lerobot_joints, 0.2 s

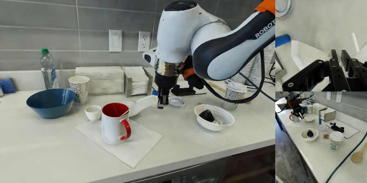R joints -10 8 24 -133 -38 145 0, 541 96 99, 22 -25 -94, -68 65 -33, 11. Camera 217 506 395, 67 -60 -44, -64 -77 8
{"j1.pos": -10.0, "j2.pos": 8.4, "j3.pos": 24.1, "j4.pos": -133.2, "j5.pos": -38.2, "j6.pos": 144.8, "j7.pos": -0.3, "grip.pos": 13}

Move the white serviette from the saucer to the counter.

{"j1.pos": -9.2, "j2.pos": -1.8, "j3.pos": 25.0, "j4.pos": -145.8, "j5.pos": -35.2, "j6.pos": 146.8, "j7.pos": 9.8, "grip.pos": 0}
